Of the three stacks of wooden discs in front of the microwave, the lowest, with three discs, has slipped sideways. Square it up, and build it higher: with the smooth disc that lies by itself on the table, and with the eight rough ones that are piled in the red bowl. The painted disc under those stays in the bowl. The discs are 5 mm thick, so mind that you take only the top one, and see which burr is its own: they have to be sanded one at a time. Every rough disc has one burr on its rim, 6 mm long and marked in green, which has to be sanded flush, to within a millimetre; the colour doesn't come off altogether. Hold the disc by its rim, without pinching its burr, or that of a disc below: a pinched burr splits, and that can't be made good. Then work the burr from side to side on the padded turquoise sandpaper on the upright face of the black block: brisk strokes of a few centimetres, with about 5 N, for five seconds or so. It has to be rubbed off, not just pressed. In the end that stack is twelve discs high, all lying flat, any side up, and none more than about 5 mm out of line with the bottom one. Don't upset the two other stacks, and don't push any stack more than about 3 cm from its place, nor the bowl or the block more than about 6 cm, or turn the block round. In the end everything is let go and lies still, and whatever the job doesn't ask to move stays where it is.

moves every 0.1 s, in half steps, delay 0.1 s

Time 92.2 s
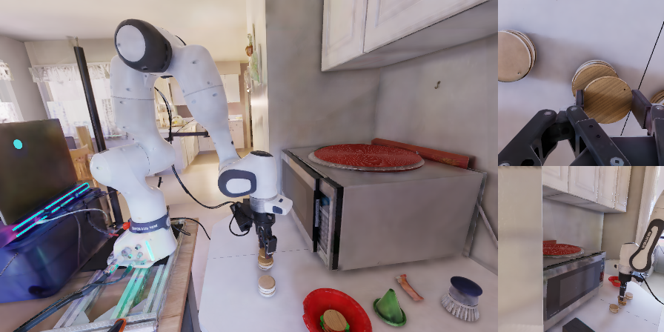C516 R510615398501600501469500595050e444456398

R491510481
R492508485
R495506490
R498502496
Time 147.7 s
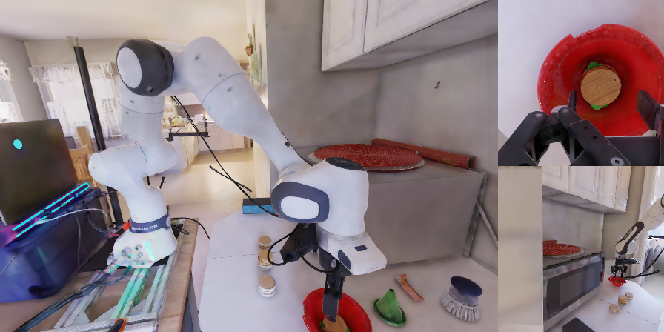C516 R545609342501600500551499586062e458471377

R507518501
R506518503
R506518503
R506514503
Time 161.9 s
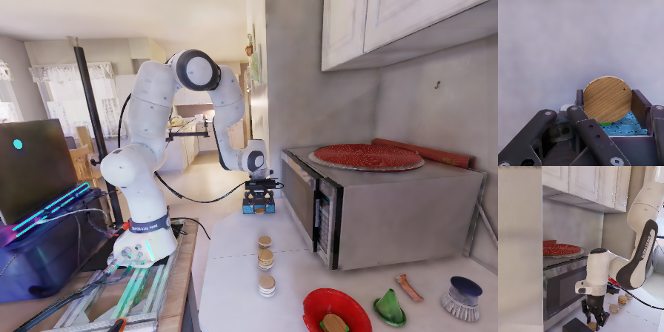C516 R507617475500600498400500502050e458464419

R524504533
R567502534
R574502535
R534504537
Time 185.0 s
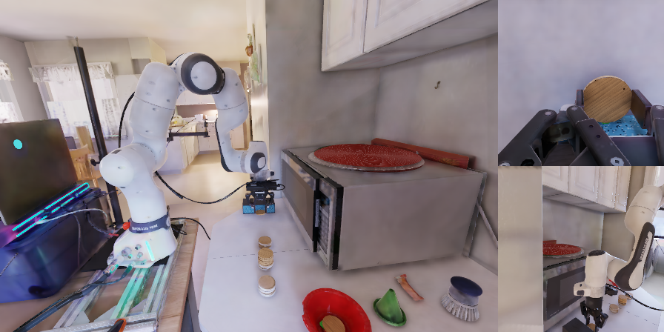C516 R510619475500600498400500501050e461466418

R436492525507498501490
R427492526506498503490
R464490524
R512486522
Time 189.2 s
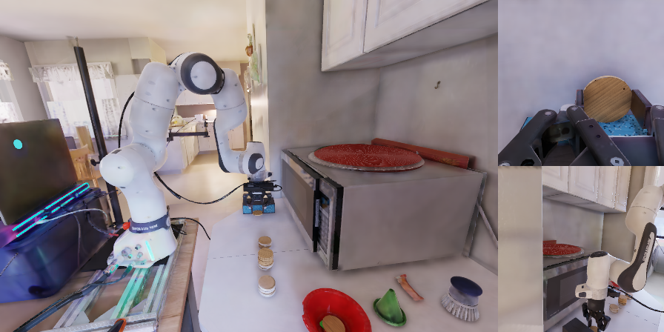C516 R506620475499600498400499502050e461466418

R497498506
R497498506
R497498506
R497498506
R497498506
R497498506
R499498504
R499498504
R499498504
R498498490503500500490
R499498475507500498490
R500490432507516498490
R502484388504530498490
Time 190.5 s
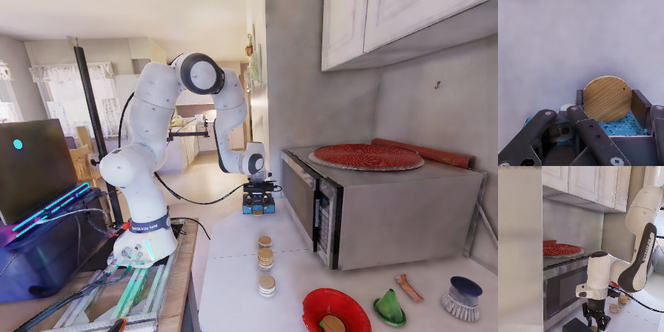C516 R506620475499600499400499503050e461466417

R503470337500552500490
R503458305497568500490
R499448288497576500490
R495442284496578499490
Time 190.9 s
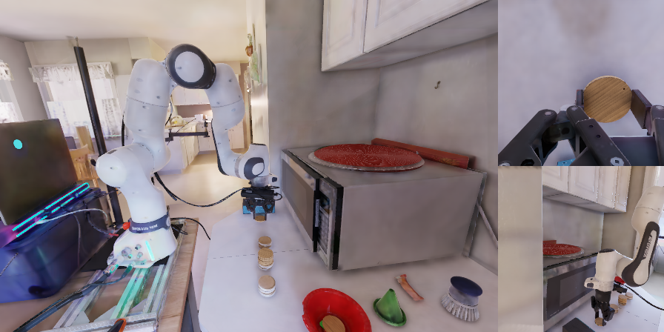C516 R509618457499600503404498527050e456462410

R489442284496578499490
R487442287493578499490
R484446293494578500490
R481448298494576500490
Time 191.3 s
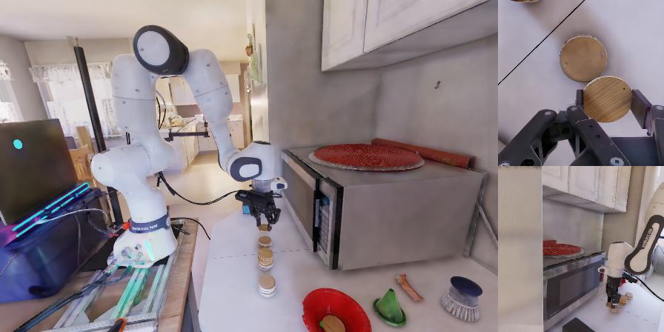C516 R511611428500600503423498564050e444456405

R477458321494566503490
R475468344496556504490
R474492389496542504490
R473514426497530506490
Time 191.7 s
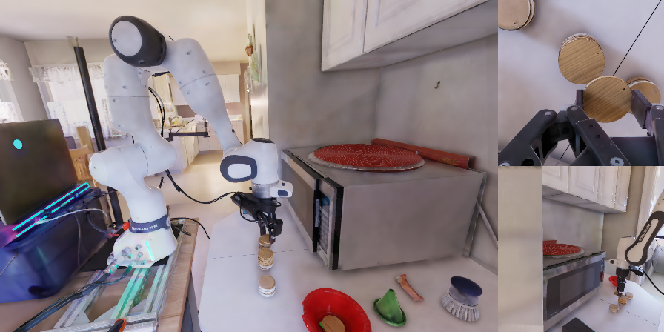C516 R512606403502600502448500585050e437453404

R473526459499520507490
R476534476500512506490
R481532482499508504490
R484530482500506503490
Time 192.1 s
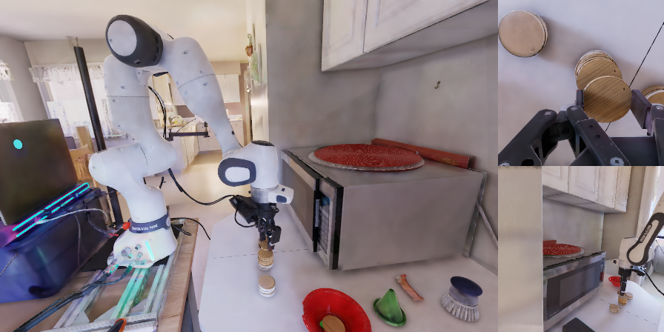C516 R511608398501600501455500590050e437453402

R485524484
R487520485
R488514486
R489510485
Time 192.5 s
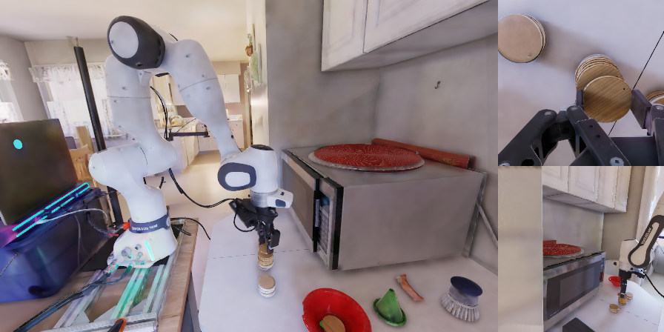C516 R510610398501600501456500590050e440454399

R489508485
R489506485
R489506485
R490506488
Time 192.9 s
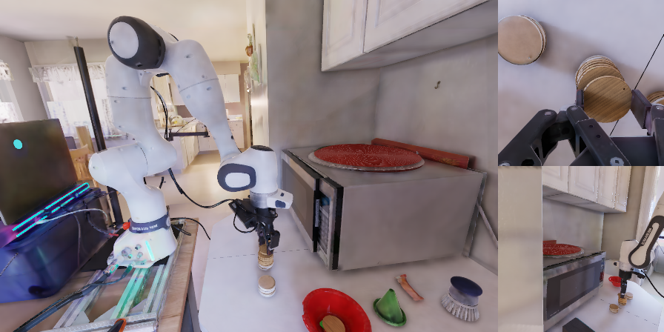C516 R510611397501600501457500590050e440454399

R493506493
R494504497
R496502499
hold
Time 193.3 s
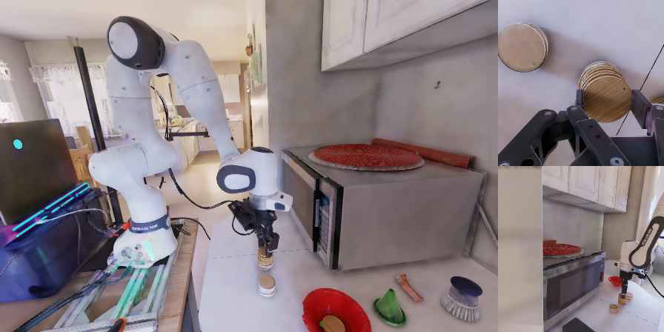C516 R509612396500600501458499591050e440455398

hold
hold
R500498500500500500514
R500498500500500500509
R500496500500500500509
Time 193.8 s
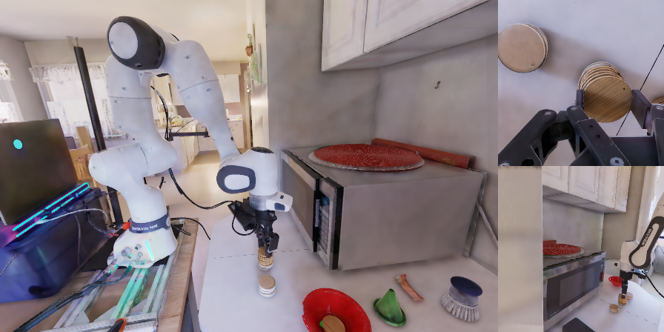C516 R509612396500600501458499591054e440455398

hold
R500482497
R501468496500502500500
R527456459500520500500
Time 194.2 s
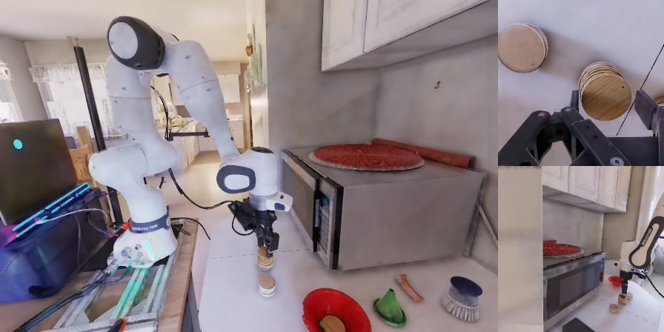C516 R509612396500600501458499591058e440454398

R549450423499538501500
R578460379499556501500
R597478353500568503500
R609498342503574503500
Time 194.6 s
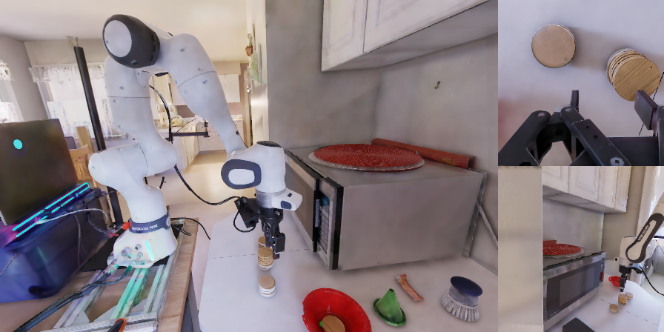C516 R516605385502600499476501597058e439454397

R618516339504576504500
R619528343507576504500
R622532346507576504500
R609534367506566503500
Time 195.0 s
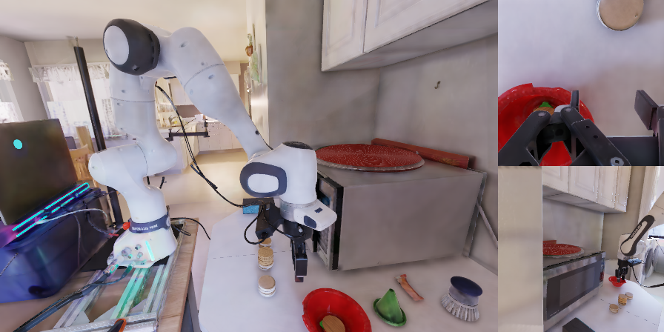C516 R531604361502600498515501599058e447460388

R600534385504558504500
R573536426504540504500
R555538455504526504500
R535528483504514504500
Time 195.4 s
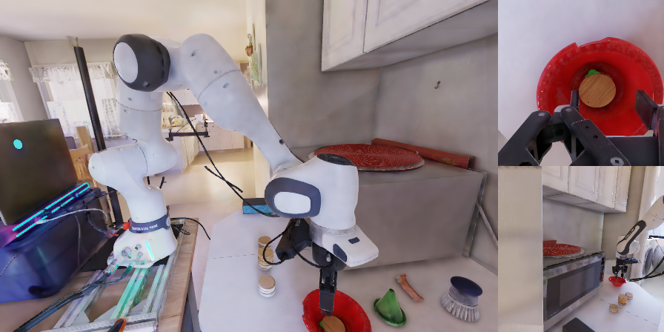C516 R543608344501600499542501591058e456469379

R522518496503508503500
R514506499
R510500501
R506498500
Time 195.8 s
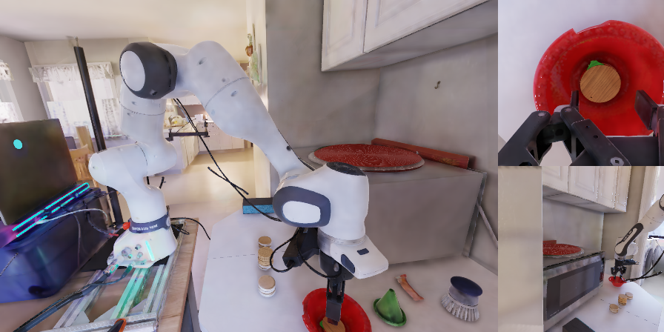C516 R545611342501600499546500589059e459472377

R506498500
R504500501
R504502501
R503502503
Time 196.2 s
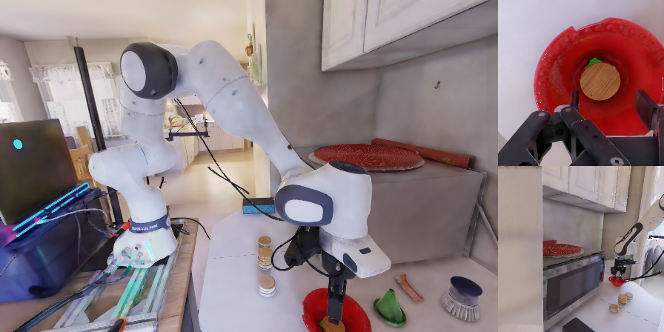C516 R546610342500600499546501589058e459472377

hold
hold
hold
hold
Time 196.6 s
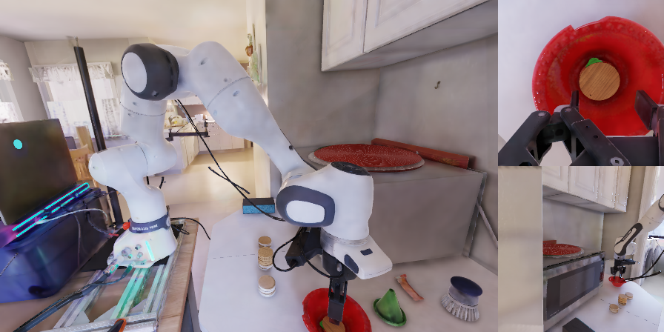C516 R546611342500600500546500589059e460473377

hold
R497524497500480500500e503514481
R493570496500446500500e509540451
R493590496500430500500e510554433
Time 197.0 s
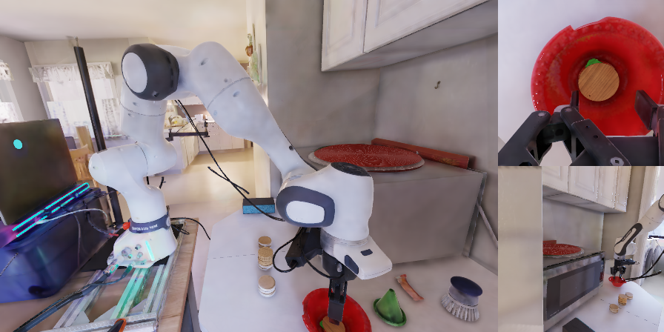C516 R546612343499600500542500591058e460474376

R500578494501446496500e507548439
R508548494503468494500
R514518494501482493500
R515498495498488493500
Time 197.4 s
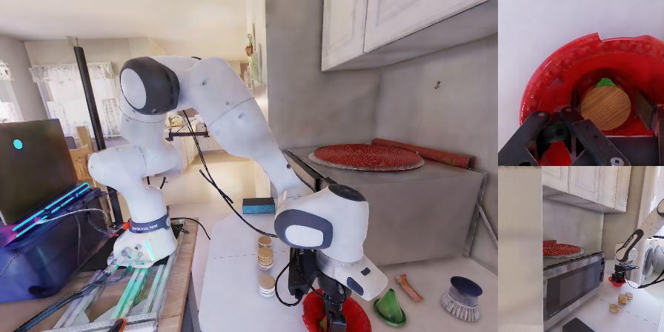C516 R543623342497600501521499598059e462479370

R514492497498492493500
R511494497497492494500
R506496497498494496500
hold
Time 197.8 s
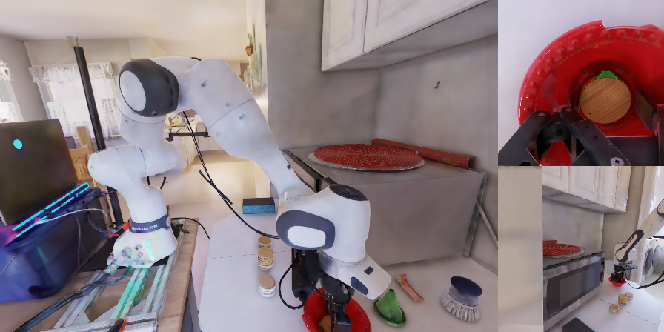C516 R545623342499600500517500598058e462480369

hold
R497502500
R497504503
R496504504
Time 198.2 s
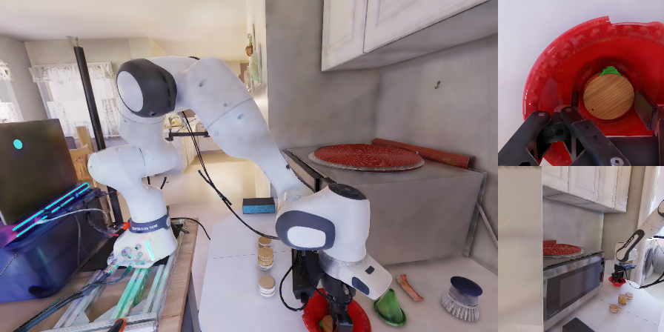C516 R546622341500600500516500599059e461480369

R496502504
R497502503
hold
hold
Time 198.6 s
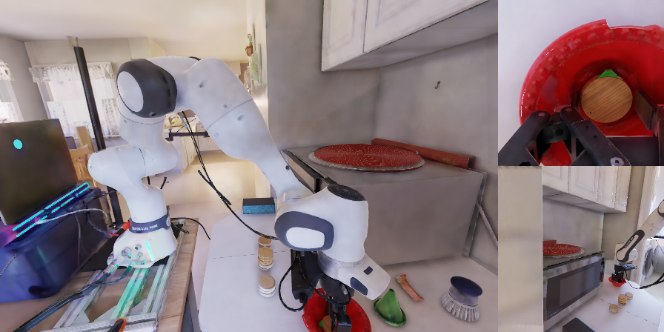C516 R545623342500600500516500599059e461480368

hold
R500498500500502500476
R500498500500502500476
R500498500500502500480
R500498500500502500485
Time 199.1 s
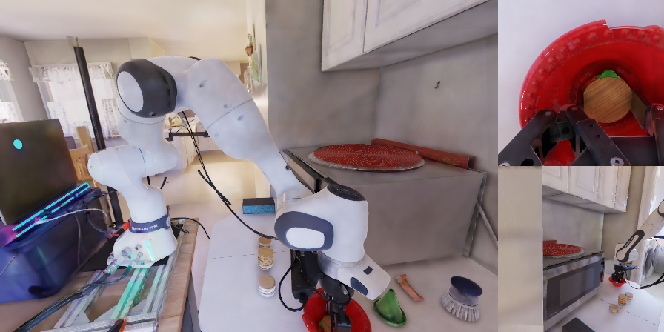C516 R545623342500600500516500599050e461480368

R500498500500502500485
R500498500500502500485
hold
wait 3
R500482500
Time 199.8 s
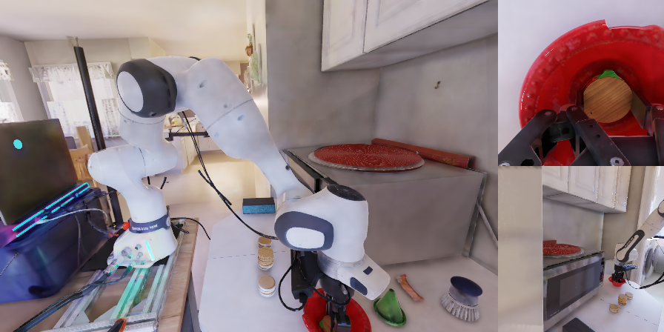C516 R545623342500600500517500599050e461479369

R500468500
R492424509500514500490
R483388522501528501490
R441394570502540504490
R404412616502548504490
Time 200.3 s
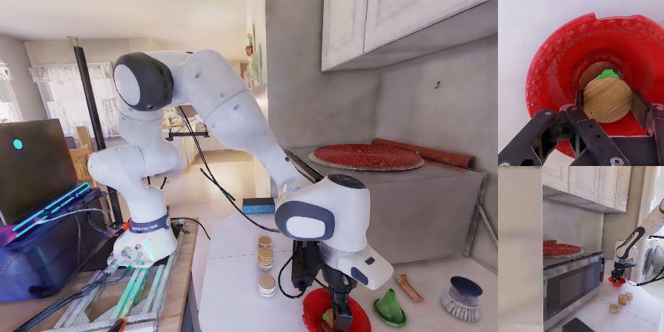C516 R547615343502600500525499597050e458475371

R372448651500550506490
R357470667499552504490
R357482670499554501490
R360484667499556501490
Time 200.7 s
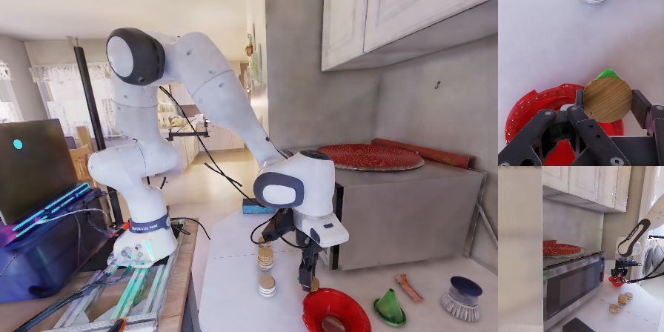C516 R533608363500600501548499588050e450463383

R368482664497556500490
R378480665497556500490
R394480669496556499490
R407480672496556499490
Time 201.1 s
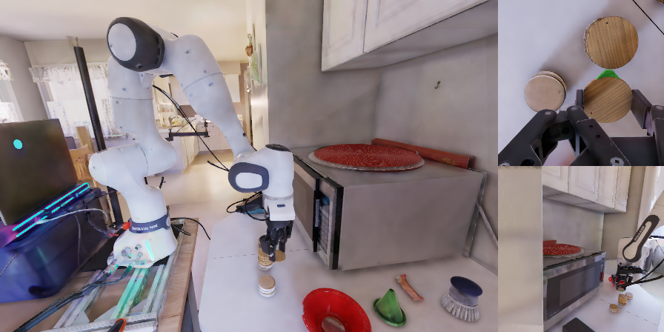C516 R516608390499600502571499571050e442455397

R424482675496554499490
R438484677497554497490
R458486679497556497490
R474488682497556497490
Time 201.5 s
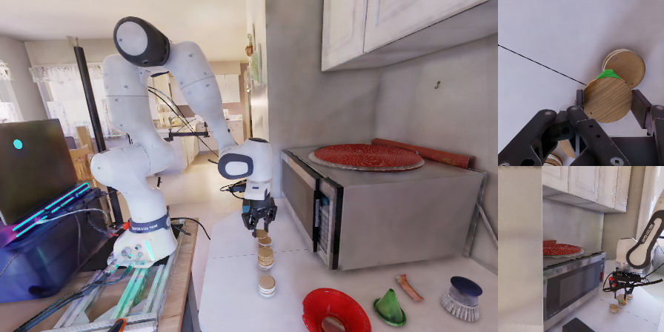C516 R505607418499600501588500548050e435452409

R488490685499556499490
R500492687500554500490
R509506685500554500490
R511524684502552504490
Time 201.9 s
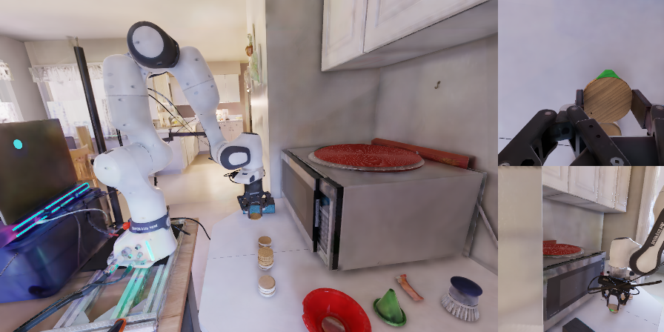C516 R502605446503600499598498522050e434452415

R511556651502540507490
R509582620502528510490
R512586573502518510490
R513578545500510508490
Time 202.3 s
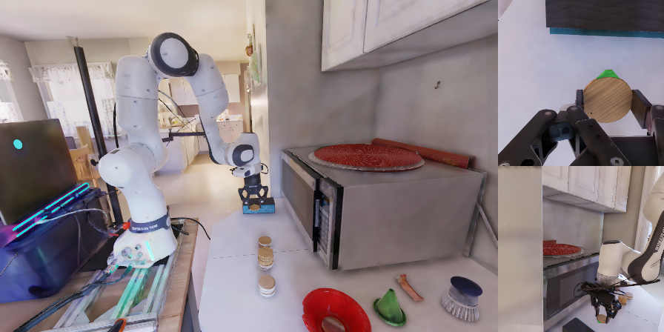C516 R502609468503600500600497503050e444456418

R514554526500504506490
R514532518
R513516515
R512508511
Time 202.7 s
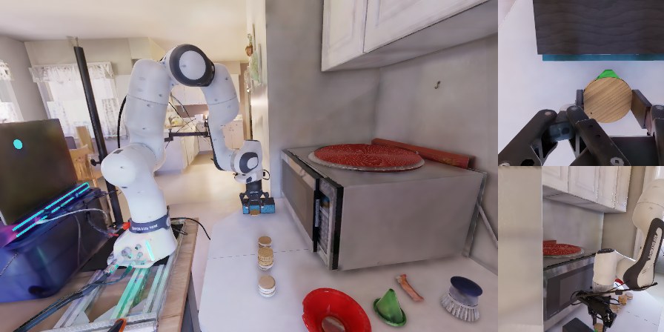C516 R502617471500600500600500499050e454461419

R512506508
R507506507
R504506504
R501506501
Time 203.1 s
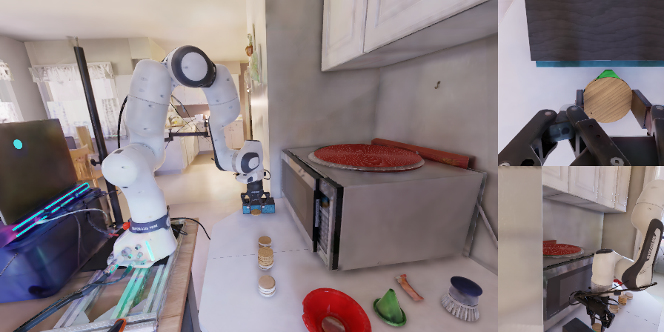C516 R503617472501600500600499499050e455462420

hold
hold
hold
hold
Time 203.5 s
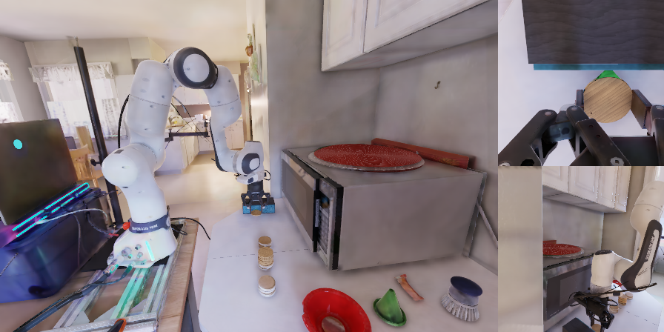C516 R503618473500600500600500500050e456463420

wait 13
R475498510
R451498520
R483498525
R524498522
R566496517
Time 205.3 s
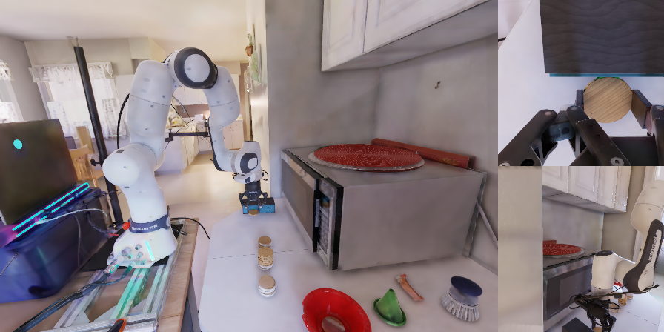C516 R500618474499600499600501500050e455463421

R572498520e526520510
R525504523e511510515
R469512525506500503490
R423514527504498504490
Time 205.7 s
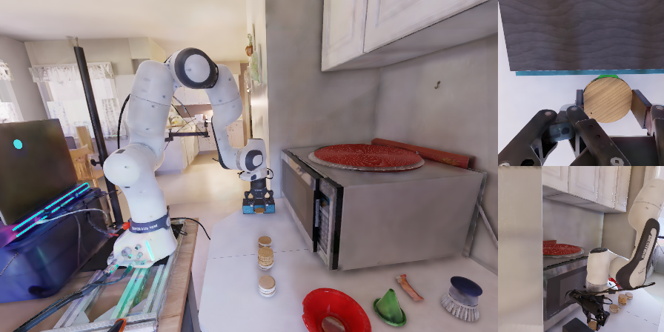C516 R507616474502600497600498499050e455463422

R422512526507500504490
R469506525507500501490
R521500525508502500490
R562500524508502500490
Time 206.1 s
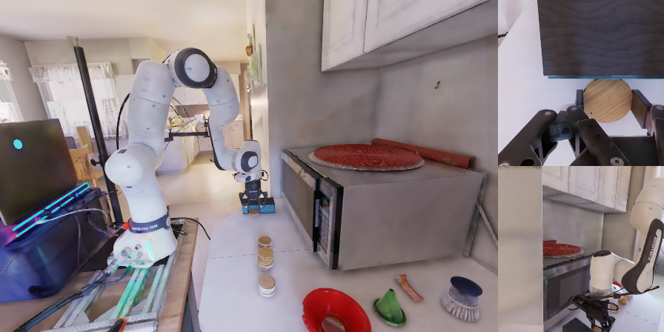C516 R501618475500600496600500500050e454462423

R569500525508502500490e526520510
R525504529510500501490e511510515
R473510529509498502490
R428512531509498502490
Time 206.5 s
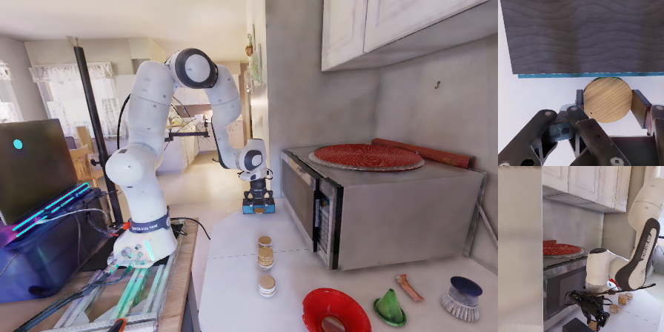C516 R507617475501600496600499498050e455463424

R425510529509498502490
R469506528508500500490
R520500526508500500490
R562500527508502500490
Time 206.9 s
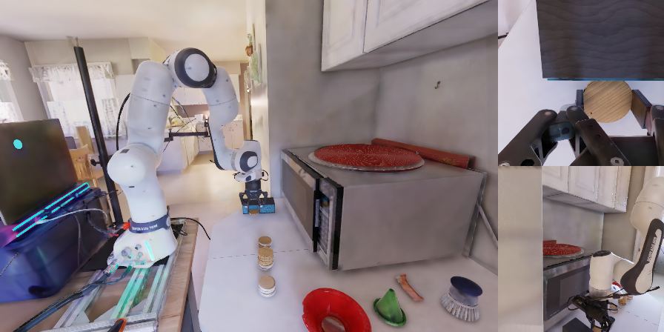C516 R501618475500600496600500500050e454462425

R569500528508502500490
R527502530508500500490
R476508529510500501490
R435510530509498502490
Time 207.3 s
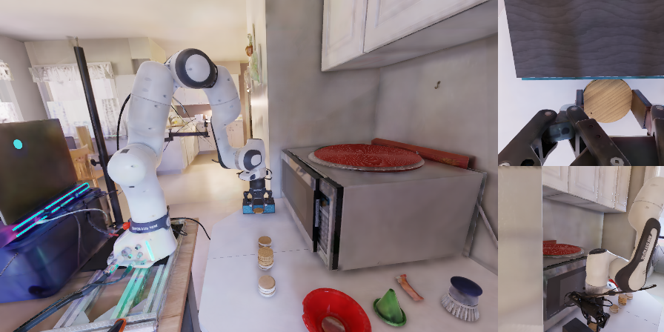C516 R506617475501600496600499499050e454463425

R426510530509498502490
R467506530510500501490e489498517
R518500528508500500490e505506513
R561498526510500498490
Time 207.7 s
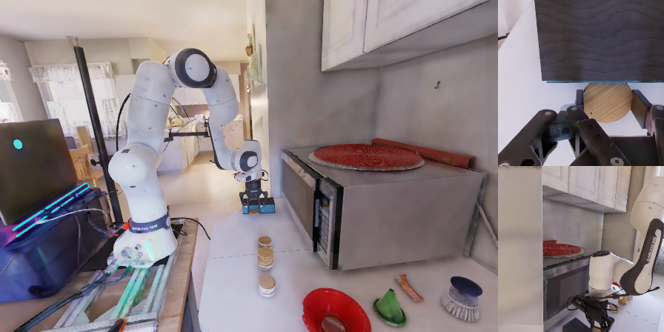C516 R501618476500600496600500499050e453462426

R568498527510500498490
R528502529508500500490
R474508531509500502490
R433510531509498502490
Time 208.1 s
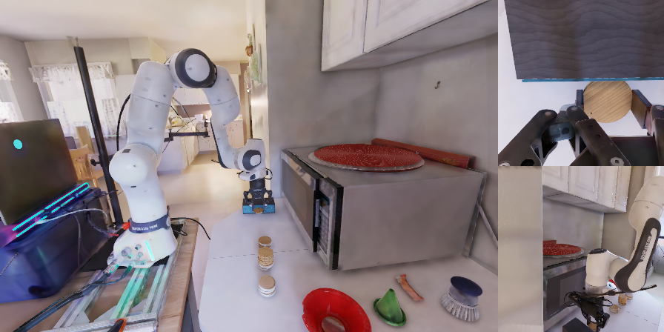C516 R506617476501600496600499499050e453463426

R426510533509498502490
R467506530507500501490
R518502530508500500490
R559500530508502500490
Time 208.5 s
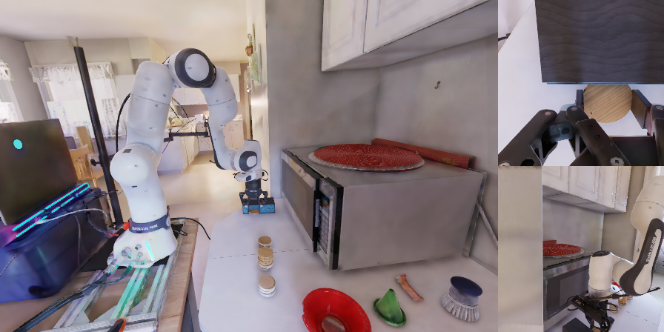C516 R501618476500600496600500500050e453462427

R568500532508502500490
R531502534508500500490
R482506535510500501490
R439508537510498501490
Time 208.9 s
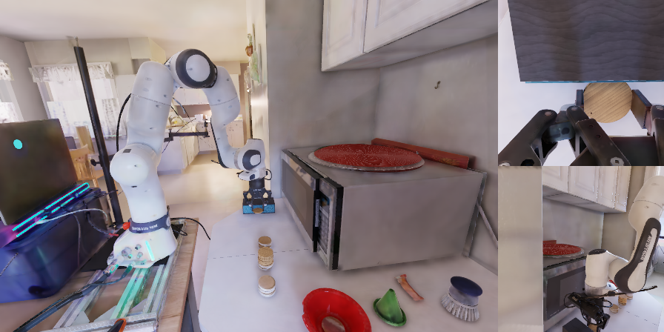C516 R506617476500600495600500499050e453463427

R432508535510498501490
R469506537510500501490
R516502536511500500490e506508514
R557500536511500500490e523518510
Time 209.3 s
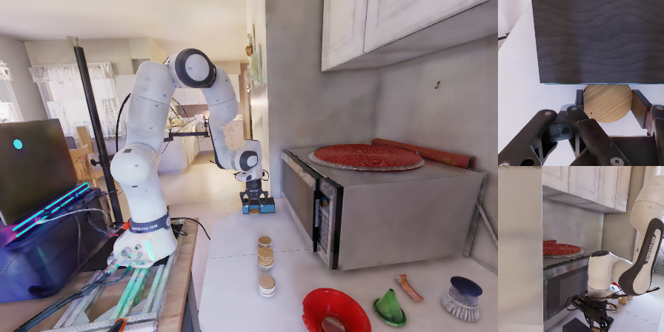C516 R501618476499600495600501499050e453462427

R564500537510500498490
R528502537510498498490
R488506540510498498490
R456508539508498500490
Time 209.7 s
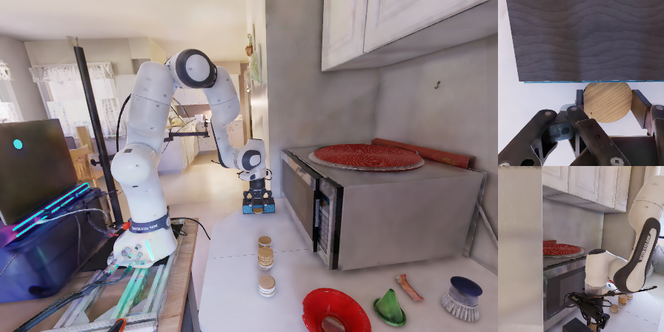C516 R506617476500600496600500499050e453463428

R441508538508498500490
R434506537508500500490
R455504534510500498490
R477502534510500498490
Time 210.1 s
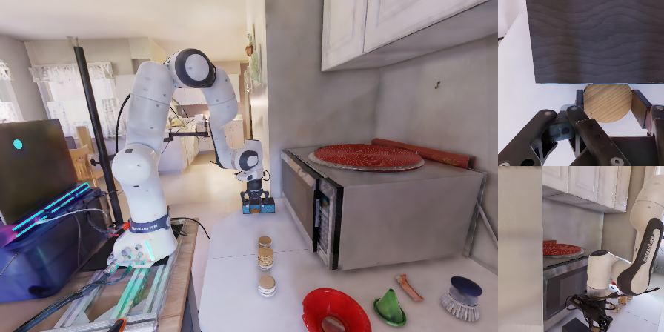C516 R502618476499600495600501499050e452462428

R494500533510500498490
R503500532510500498490
R508500532510500498490
R514500532510500498490
R520500532510500498490
R521500533510500498490
R521500533510500498490
R521500533510500498490
R521500533510500498490
R521500533510500498490
R500500500500500500490
hold
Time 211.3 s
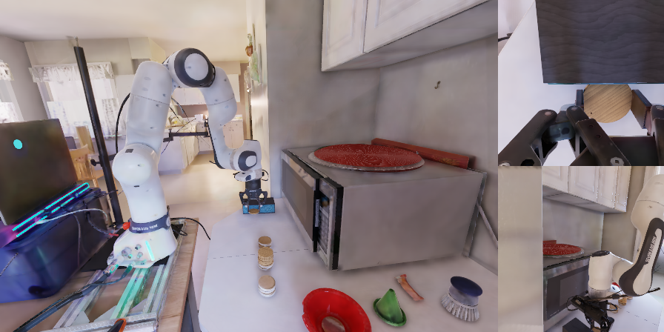C516 R501618476499600495600501499050e452462428

hold
R500500506
R500500506
R500500506
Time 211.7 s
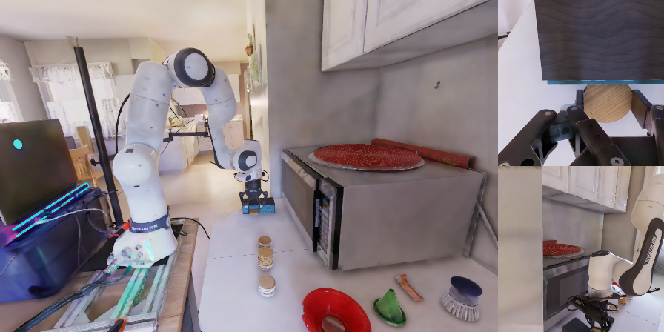C516 R501618476499600495600501499050e451462429

R500500506
R500500506
R499500504
R499500504
R499500504
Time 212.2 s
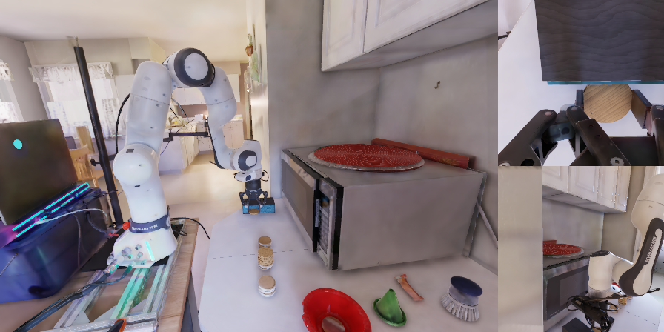C516 R501618476499600494600501499050e451462429

R499500504
R499500504
R499500504
hold
